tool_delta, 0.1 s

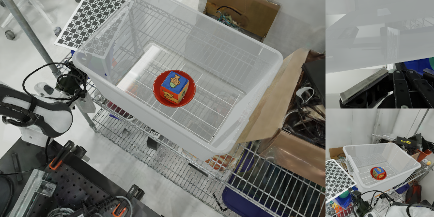R -265 763 548, 37 -1 93, -3 100 2, 3. Camera 903, 0 91 41, 100 0 0

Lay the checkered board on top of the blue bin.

R499503503499501500498
